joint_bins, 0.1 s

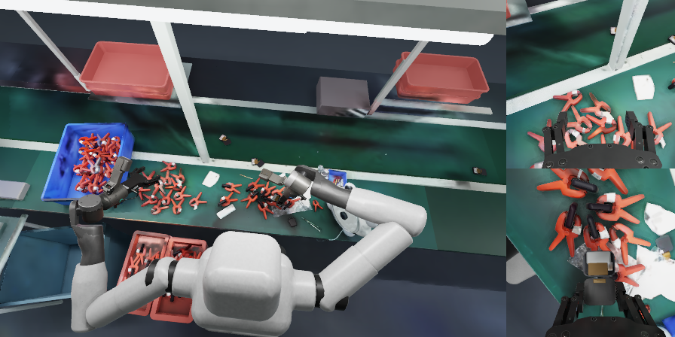R joints 116 42 -118 -117 116 66 -15, 334 -123 127, 7 9 -99, 88 -47 2, 38. L joints 50 51 -66 -118 -48 47 -45, 365 432 218, 75 -32 -58, -38 -92 1, 72. Camera 28 -7 1130, 40 2 -92, 9 -100 2

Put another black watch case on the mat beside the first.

133 127 125 119 141 125 119 98 128 128 128 128 128 128 128 255
